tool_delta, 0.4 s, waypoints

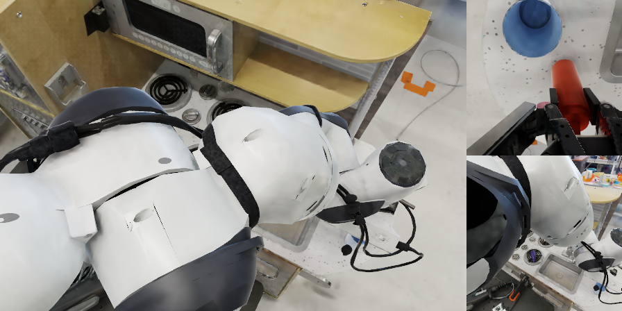R 281 820 322, 10 97 21, -89 -1 46, 32. Camera 894, 0 88 47, 100 0 0

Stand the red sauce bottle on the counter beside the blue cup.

R495496508500499500468
